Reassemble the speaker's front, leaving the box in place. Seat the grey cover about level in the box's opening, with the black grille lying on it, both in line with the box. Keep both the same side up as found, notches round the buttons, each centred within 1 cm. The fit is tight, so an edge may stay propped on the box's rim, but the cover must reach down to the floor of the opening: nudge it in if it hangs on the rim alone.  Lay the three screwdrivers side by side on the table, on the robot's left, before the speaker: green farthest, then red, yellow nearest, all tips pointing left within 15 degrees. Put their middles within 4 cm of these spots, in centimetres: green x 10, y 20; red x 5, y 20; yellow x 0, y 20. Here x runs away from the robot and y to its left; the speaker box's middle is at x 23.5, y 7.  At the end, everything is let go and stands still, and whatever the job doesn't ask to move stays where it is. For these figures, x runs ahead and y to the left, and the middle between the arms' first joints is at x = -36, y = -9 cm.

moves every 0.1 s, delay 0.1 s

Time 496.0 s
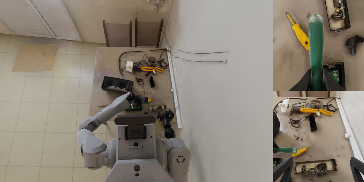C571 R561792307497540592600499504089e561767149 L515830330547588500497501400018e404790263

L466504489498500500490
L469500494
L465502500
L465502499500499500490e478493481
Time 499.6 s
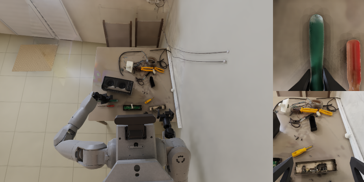C571 R561792307497540592600499504089e561767149 L434850340547588501503500400026e371773242

hold
hold
hold
hold
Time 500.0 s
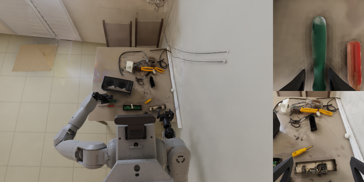C571 R561792307497540592600499504089e561767149 L435850340547588502503500400035e371773242

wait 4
L500491500
L500483500
L504472499500503500500
L506467497501505501500
L514476494502512503500
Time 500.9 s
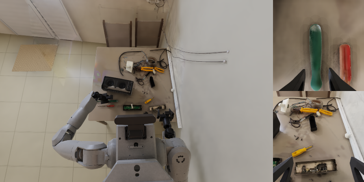C571 R561792307497540592600499504089e561767149 L436843339547588500500500400035e369771242

L520487493503517504500
L524493493504519504500
L528492493504520503500
L528493492504520503500
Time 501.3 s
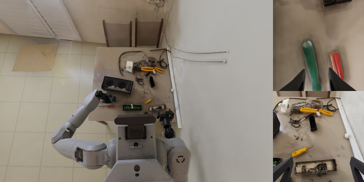C571 R561792307497540592600499504089e561767149 L443838335541591493477503403035e369769246

L527494492504519503500
L527492494504519503500
L526492494504519503500
L527492494504519503505
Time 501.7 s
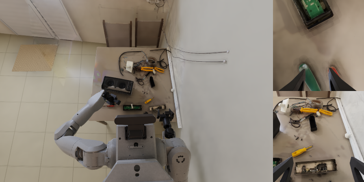C571 R561792307497540592600499504089e561767149 L453837331533594487451505413035e372771251

L528492493503519503505
L528493494503520503500
L528493495504520503500
L528493496504519503500
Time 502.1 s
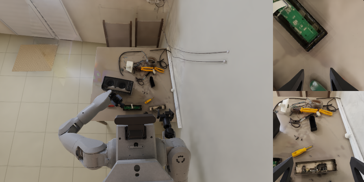C571 R561792307497540592600499504089e561767149 L462835328524595482431504427038e376773257

L528493496504519503500
L528494498504519503500
L528494498504519503500e514496529
L528494500504519503500e514493532
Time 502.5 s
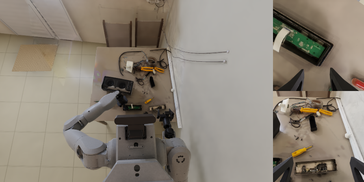C571 R561792307497540592600499504089e561767149 L474834324513597481412502452038e384776265

L526492503504521504500
L526491508506520502500
L530493506506519499500
L529496501505519498500e513490527
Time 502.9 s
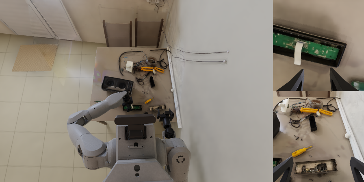C571 R561792307497540592600499504089e561767149 L484832325504599485402501478038e389774276

L528498500504519498500e512487529
L526496506505521498500
L527491516507519497500
L530493512506519497500
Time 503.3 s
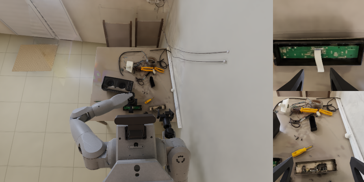C571 R561792307497540592600499504089e561767149 L494832325503599490400504506038e394772284

L529498505504519498500e519490525
L529500505504519498500e518487526
L527497511506520499500
L528492519507519498500
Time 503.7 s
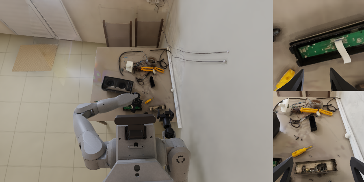C571 R561792307497540592600499504089e561767149 L505833326504600494406506534038e401769293

L529495513506519498500
L528500508505519498500e519482526
L528501507504519498500e519477529
L527498511505521498500e521476529
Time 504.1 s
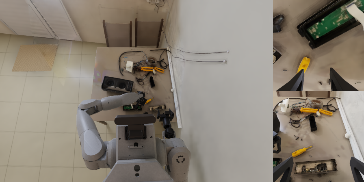C571 R561792307497540592600499504089e561767149 L516833330507600500418506557038e409766300

L529490523508519498500
L528492517507519498500
L523499509505518499500e522462532
L514499507504513500500e515470524
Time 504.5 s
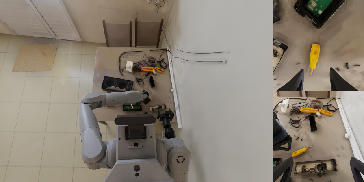C571 R561792307497540592600499504089e561767149 L526832334511599504437504577038e416757310

L512498513504508500500e514482515
L512500512503505499500
L508505507502504500500
L504508501
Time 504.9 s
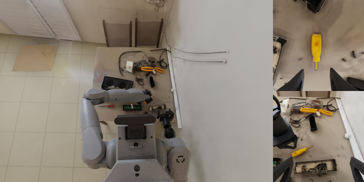C571 R561792307497540592600499504089e561767149 L531832338513599507445501584038e420750316

L502509499
L501507501
L501508501
L501509500
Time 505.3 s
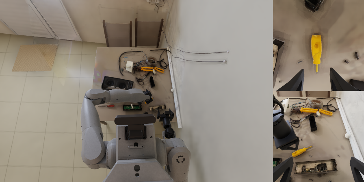C571 R561792307497540592600499504089e561767149 L532835338512599508447500585038e422750317

L501506500
L501503500
hold
hold
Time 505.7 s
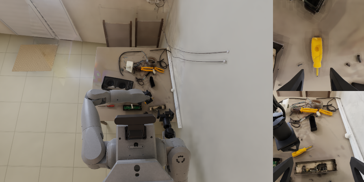C571 R561792307497540592600499504089e561767149 L532837338512599507447500585038e423751316

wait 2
L501511500
L501520500500501500500
L500523498
L500517496
L502512499
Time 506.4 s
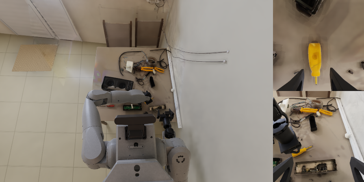C571 R561792307497540592600499504089e561767149 L532844338512599507448500585038e425753316

L503510501
L502509501e503510494
L501508500e501511493
L500510497
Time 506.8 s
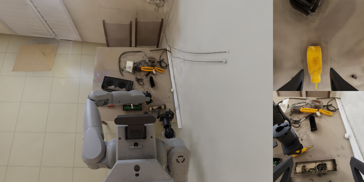C571 R561792307497540592600499504089e561767149 L533847339512599508448499585038e426755315

L498511497
L500509499
L501505500
L501502499500501500462
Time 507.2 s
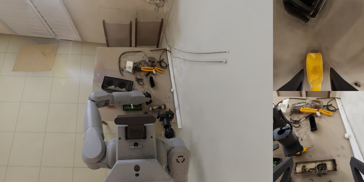C571 R561792307497540592600499504089e561767149 L533850339512599507448500585038e427758313

L500501499500501500462
L500500500500500500477e499504497
L500501500500500500480e499504497
L499501499500500500480
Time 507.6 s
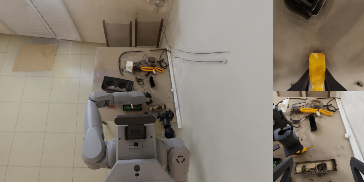C571 R561792307497540592600499504089e561767149 L534850339513599507448500586021e427758313

L498501500500500501480
hold
hold
hold
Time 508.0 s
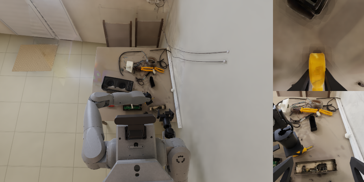C571 R561792307497540592600499504089e561767149 L534850338513599507448500586021e427759313

hold
L500491500
L500483500
L497470498500498499490
L493463496500496499490
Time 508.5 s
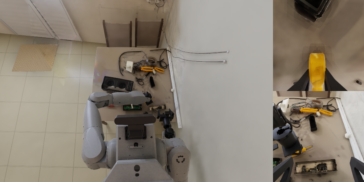C571 R561792307497540592600499504089e561767149 L533847337511599507448500585021e425758312

L485471494500489499490
L478484494501482500490
L474494488500479499490
L471501479498481500490
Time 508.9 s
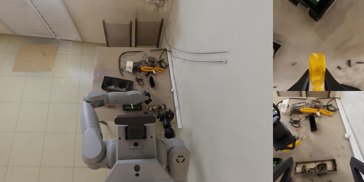C571 R561792307497540592600499504089e561767149 L527836337510599512433498574021e418757311

L473498479498481499490
L475494485499480499490
L475493486500480499490e474520472
L474493487500480499490e475523468
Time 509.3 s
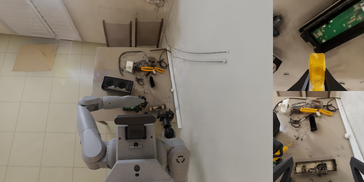C571 R561792307497540592600499504089e561767149 L517835329507599512415500553021e407761304

L472497482499479499490e474521467
L470503474497480500490
L472501479498480500490
L474494487499480499490
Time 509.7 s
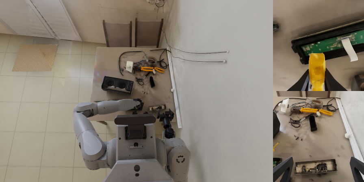C571 R561792307497540592600499504089e561767149 L507834323504599513404499530021e400767294

L474493491500480499490
L473495491500480500490
L473497490500480500490
L474499487499480500490
